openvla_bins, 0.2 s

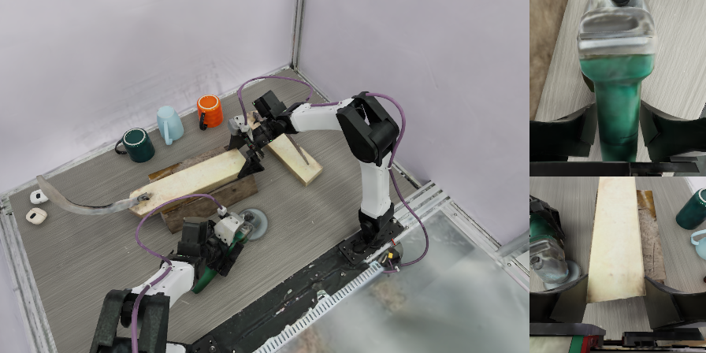R -88 -41 1041, -82 56 9, -46 -75 47, 84. L -114 214 986, 42 -5 91, 78 52 -34, 62. Camera 969, 0 -55 -84

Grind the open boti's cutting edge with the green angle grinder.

127 127 126 128 124 128 178 132 107 118 143 133 128 59
